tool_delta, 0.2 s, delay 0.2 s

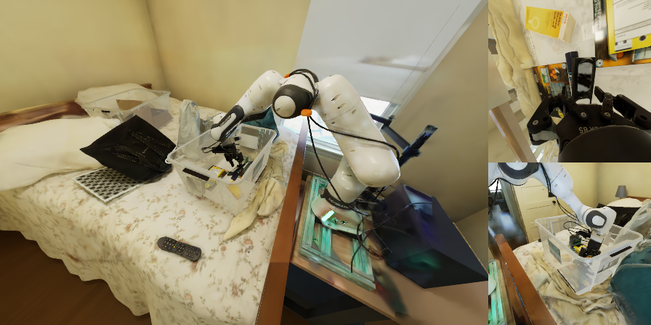R -5 631 741, 36 90 -23, -73 43 53, 72. Camera 679, 4 63 78, 100 -7 0

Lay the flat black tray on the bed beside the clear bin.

R500509517503501498499
